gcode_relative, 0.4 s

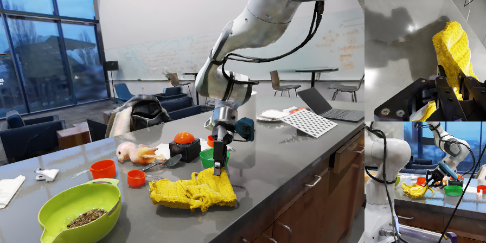R 434 7 62, -33 61 -72, -36 63 69, 18. Camera 25 483 404, 74 -62 -26, -65 -75 -6

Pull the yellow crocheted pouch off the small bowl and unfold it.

G91 G1 X-0.6 Y-0.2 Z-0.3 A0.1 B-0.1 C-0.1 S0.2
